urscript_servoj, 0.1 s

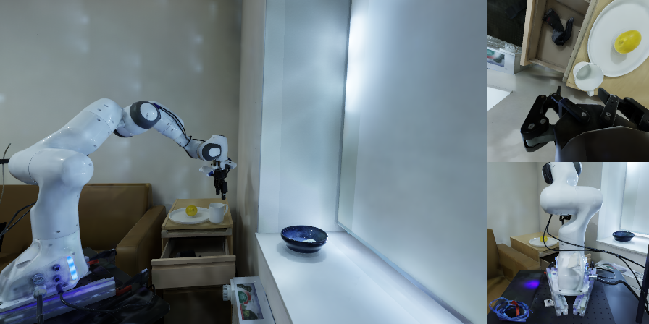R joints 17 49 -20 -77 21 126 18, 752 41 354, 6 4 -100, 46 89 6, 84. Camera -207 -845 719, 79 60 -13, 61 -80 0
servoj([0.3042, 0.8559, -0.3569, -1.3432, 0.3636, 2.2031, 0.3125])
rq_move(0)

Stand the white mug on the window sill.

servoj([0.2983, 0.8400, -0.3503, -1.3399, 0.3549, 2.1523, 0.2857])
